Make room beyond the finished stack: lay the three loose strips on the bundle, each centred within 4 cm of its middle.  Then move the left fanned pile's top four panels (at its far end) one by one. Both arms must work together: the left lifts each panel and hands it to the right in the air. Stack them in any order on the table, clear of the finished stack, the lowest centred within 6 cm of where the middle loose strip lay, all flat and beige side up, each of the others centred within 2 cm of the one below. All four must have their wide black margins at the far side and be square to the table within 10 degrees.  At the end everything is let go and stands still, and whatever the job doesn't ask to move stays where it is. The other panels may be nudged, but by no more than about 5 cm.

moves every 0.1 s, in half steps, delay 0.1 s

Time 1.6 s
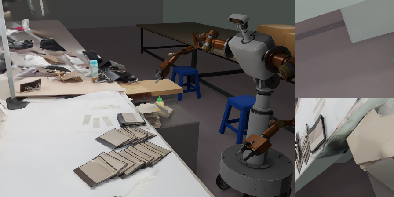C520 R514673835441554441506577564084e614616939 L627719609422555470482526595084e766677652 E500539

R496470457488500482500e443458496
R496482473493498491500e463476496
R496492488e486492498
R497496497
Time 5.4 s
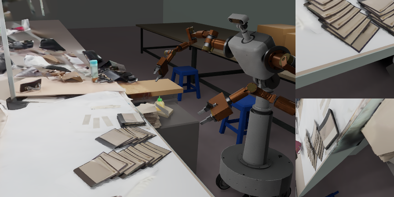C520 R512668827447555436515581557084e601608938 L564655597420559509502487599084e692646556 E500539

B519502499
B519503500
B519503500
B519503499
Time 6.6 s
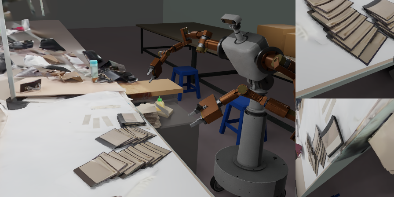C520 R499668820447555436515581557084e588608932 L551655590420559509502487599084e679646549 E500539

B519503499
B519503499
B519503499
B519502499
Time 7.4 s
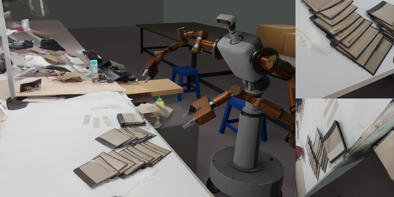C520 R491668816447555436515581557084e580608927 L542655585420559509502487599084e670646545 E500539

B519503499
B519503499
B519503499
B519503499
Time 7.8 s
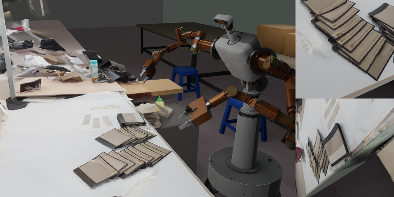C520 R486668813447555436515581557084e576608925 L537655583420559509502487599084e665646542 E500539

B518503500
B518502499
B518502499
B519502499
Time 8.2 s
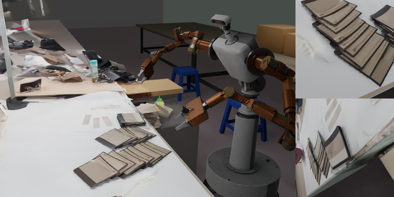C520 R482668811447555436515581557084e571608923 L533655581420559509502487599084e661646540 E500539

B519503500
B519503499
B519503499
B519503500
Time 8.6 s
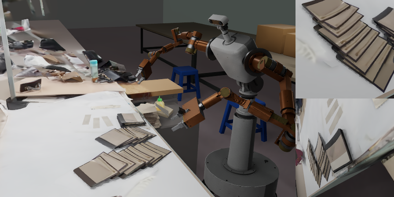C520 R478668809447555436515581557084e567608921 L528655579420559510502487599084e656646538 E500539

B519503499
B519503499
B519502499
B519502499
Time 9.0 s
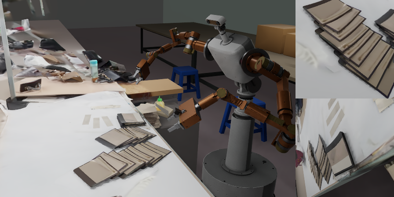C520 R473668807447555436515581557084e562608918 L523655576420559510503487599084e651646535 E500539

B519502499
B519503500
B519503500
B519503499
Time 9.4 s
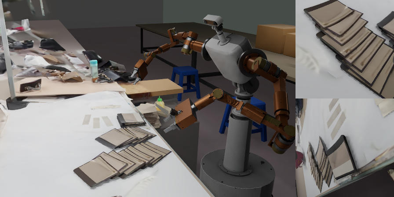C520 R469668805446555436516581557084e559608916 L519655575420559510503487599084e647646533 E500539

B519503499
B519503499
B519503499
B519502500
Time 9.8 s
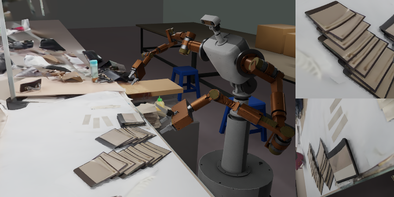C520 R464668803446555436516581557084e554608914 L514655572420559510503487599084e641646531 E500539

B519502499
B519502499
B519503499
B519503499
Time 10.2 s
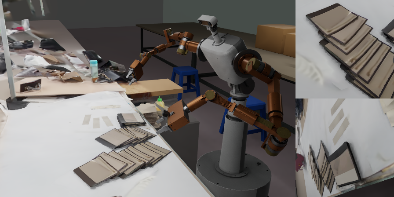C520 R460668801446555436516581557084e550608912 L510655570420559510503487599084e637646529 E500539

B519503500
B519503500
B519503499
B519503499
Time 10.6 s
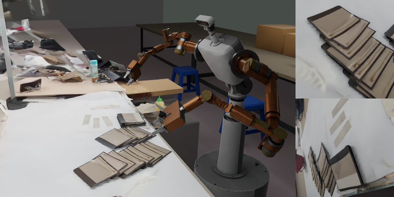C520 R455668798446555436516581557084e545608909 L505655568420559510503487599084e632646526 E500539

B519503499
B519502499
B519502499
B519502500
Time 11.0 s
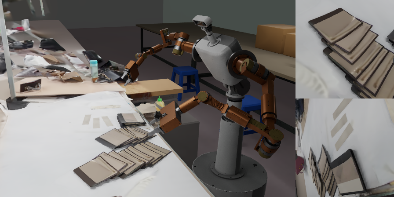C520 R451668797446555436516581557084e542608907 L500655566420559510503487599084e628646524 E500539

B519503500
B519503499
B519503499
B519503499
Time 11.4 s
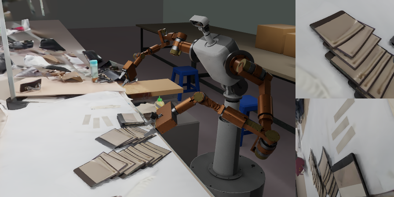C520 R447668795446555436516581557084e537608905 L496655564420559510503487599084e623646522 E500539

B519503499
B519503499
B519502500
B519502500
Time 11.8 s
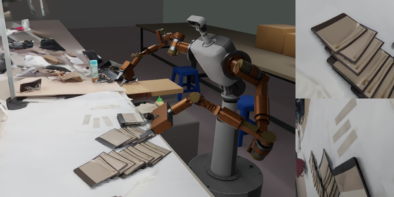C520 R442668792446555436516581557084e533608903 L491655561420559510503487599084e618646519 E500539

B519502499
B519503499
B519503499
B519503500
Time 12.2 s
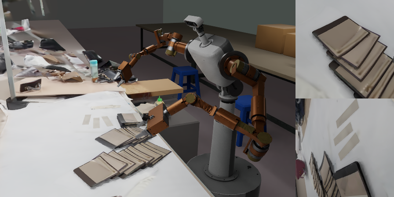C520 R438668790446555436516581557084e529608901 L487655560420559510503487599084e614646517 E500539

B519503500
B518503499
B518503499
B518503499
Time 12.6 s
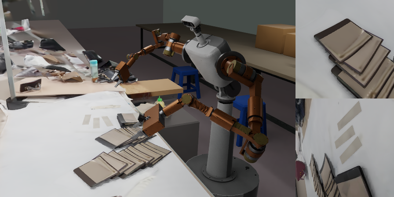C520 R434668788446555436516581557084e525608899 L482655557420559510504487599084e609646515 E500539

B519502499
B519502499
B519502499
B519503499
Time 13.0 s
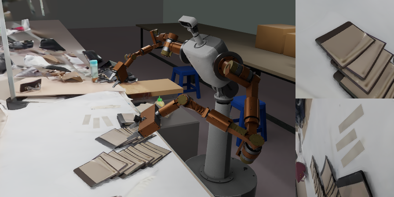C520 R429668786446555437516581557084e520608896 L477655555420559511504487599084e604646512 E500539

B519503500
B519503500
B519503499
B519503499
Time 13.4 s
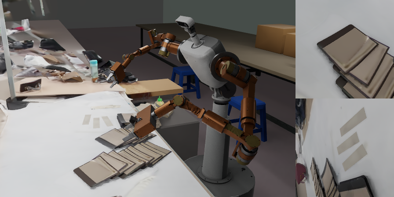C520 R425668784446555437516581557084e516608894 L473655553420559511504487599084e600646510 E500539

B519503499
B519502499
B519502499
B519502499
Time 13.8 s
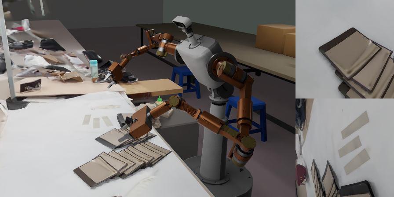C520 R421668782446555437516581557084e512608892 L468655551420559511504487599084e595646508 E500539

B519503500
B519503500
B519503499
B519503499
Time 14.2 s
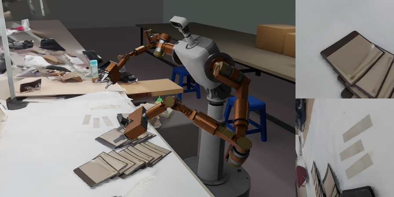C520 R416668780446555437516581557084e507608890 L463655549420559511504487599084e590646506 E500539

B519503500
B514502500
B509501499
hold
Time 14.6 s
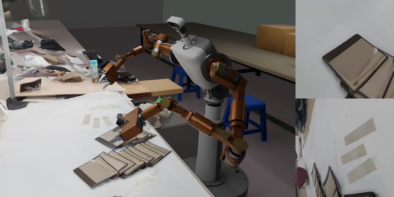C520 R412668778446555437516581557084e504608888 L459655547420559511504487599084e586646504 E500539

hold
hold
hold
E462594
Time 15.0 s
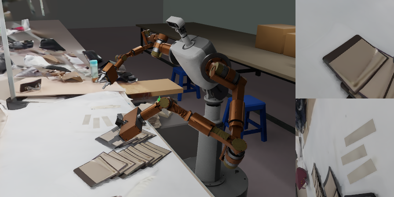C520 R412668778446555437516581557084e503608888 L459655547420559511504487599084e586646504 E499541

E462594
E485551
E499510
hold
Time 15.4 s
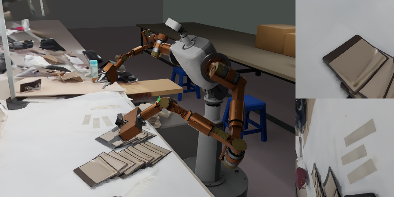C520 R412668778446555437516581557084e503607888 L459655547420559511504487599084e586646504 E493557

hold
R499500502501500498500e494494498
R495502503505500495500e482482497
R489504503511500490500e462468494
R482506504516500486500e445452490
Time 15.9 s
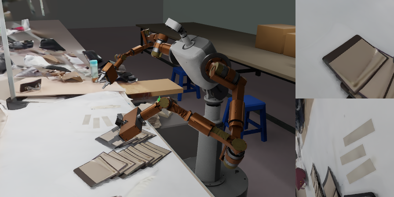C520 R411668779448559439519578559084e498603887 L459655547420559511504487599084e585646504 E493557

R479508503521502483500e428442481
R474508497524502479500e412438471
R474510487524504477500e399440459
R474514475525508476500e384442445
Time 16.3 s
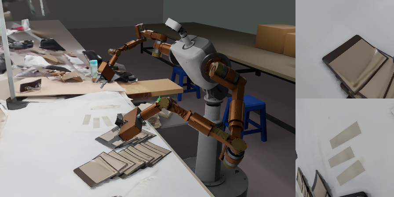C520 R405669779456576451532564570084e481593881 L458655547420559511504487599084e585646504 E493557

R476520459527508476500e374454428
R482526444526512478500e367472414
R492532428524514477500e369494400
R501536418520516478500e375516391
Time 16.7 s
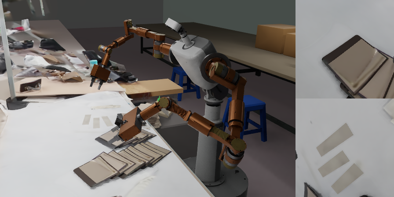C520 R401673770465588468547546575084e459586867 L458655547420559511504487599084e585646504 E493557

R514544405518520478500e382540381
R528552398516524479500e394564375
R545558396512526478500e410584376
R559560400510526478500e432598379
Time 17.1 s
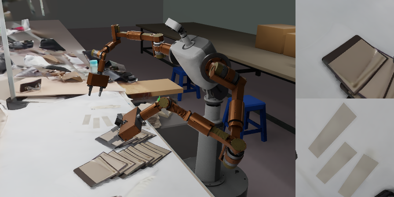C520 R404682751476596485566528570084e436595843 L458655547420559511504487599084e585646504 E492557

R568560406507528479500e451608386
R573556416506530479500e469612395
R576552429506530479500e485610407
R575546441505528481500e498602419
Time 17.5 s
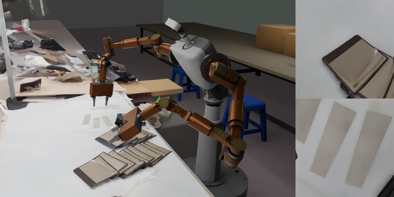C520 R417693732488599494583513554084e426616821 L458655547420559511504487599084e585646504 E492557

R568538454505526483500e507590434
R554530467504520486500e511572449
R543522476503516488500e511554464
R526512486502510492500e508532477
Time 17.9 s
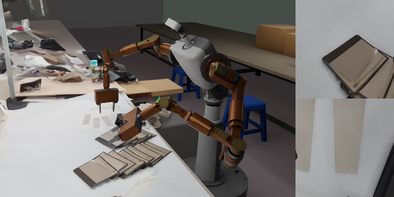C520 R430700723498600499592502539084e427633808 L458655547420559511504487599084e585646504 E492557

R512506495e503512490
R504502499
hold
hold
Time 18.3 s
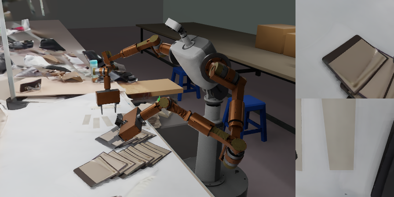C520 R432701722500600499593500536084e428637806 L458655547420559511504487599084e585646504 E492557

hold
R493528502e505510503
R481580510e515528514
R479594517e518532517
R493546511e508516508
R501510504
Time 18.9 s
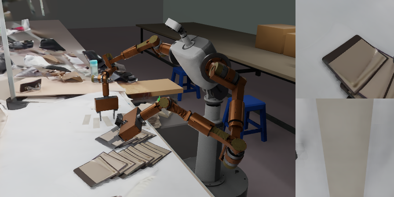C520 R429715725501600500593499536084e430641809 L458655547420559511504487599084e585646504 E492557

hold
hold
hold
R501500498500498500468
R500500500500498500468
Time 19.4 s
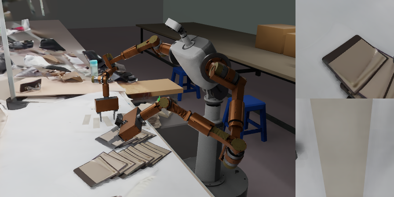C520 R429715725501600500593499536074e430641809 L458655547420559511504487599084e585646504 E492557

R500500500500500500487
hold
hold
hold
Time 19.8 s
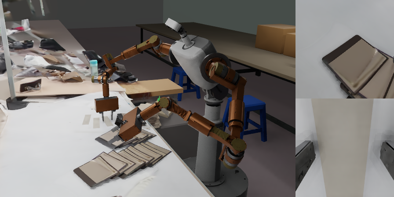C520 R429715725501600500593499536052e430641809 L458655547420559511504487599084e585646504 E492557

hold
R498504499
R497506497
R497506497
R496504499
R498504499
R500504500e507516498
